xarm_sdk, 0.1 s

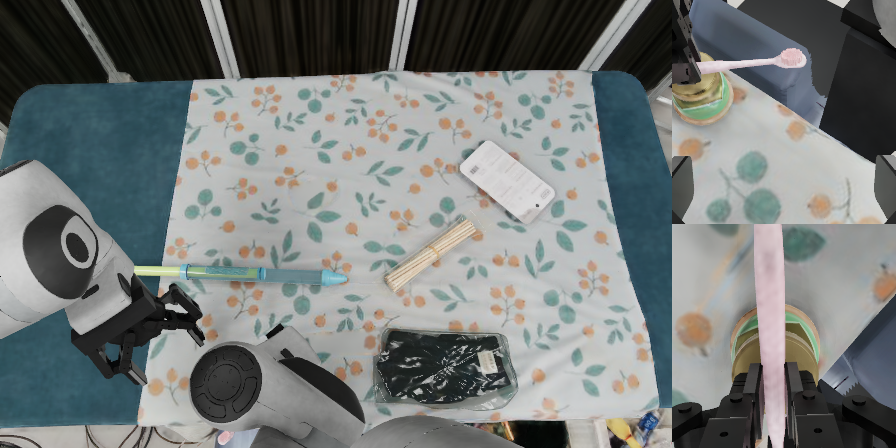R 233 102 75, -1 0 -100, -75 -67 0, 11. L 279 237 155, -49 -36 -79, -59 81 0, 85. Camera 211 0 863, 37 0 -93, 1 -100 0
right.set_servo_cartesian([232.8, 102.1, 75.2, 179.8, 0.3, -48.3])
right.set_gripper_position(110)
left.set_servo_cartesian([278.6, 237.1, 155.2, 180.0, -37.6, -144.0])
left.set_gripper_position(849)

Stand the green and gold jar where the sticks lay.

right.set_servo_cartesian([232.9, 101.9, 73.8, 179.8, 0.3, -48.3])
right.set_gripper_position(1)
left.set_servo_cartesian([278.7, 237.1, 155.1, 180.0, -37.7, -144.1])
left.set_gripper_position(850)
